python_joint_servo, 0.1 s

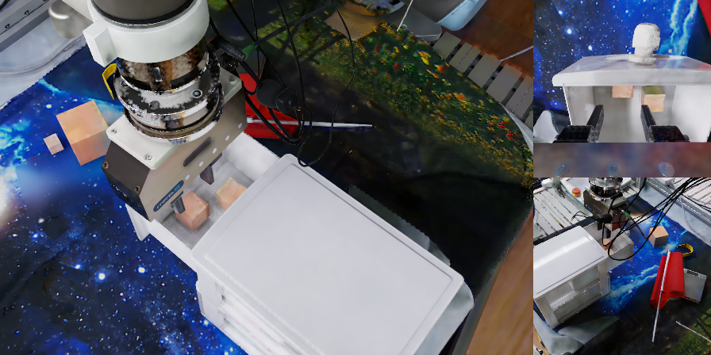R joints -4 -80 83 -93 -86 88, 573 92 189, 0 7 -100, -100 5 1, 40. Camera 775 327 754, -41 -28 -87, -61 79 4
arm.servo_j([-0.074, -1.388, 1.448, -1.615, -1.505, 1.542])
arm.gripper.move(0.040)

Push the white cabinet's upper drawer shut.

arm.servo_j([-0.077, -1.395, 1.413, -1.578, -1.505, 1.539])
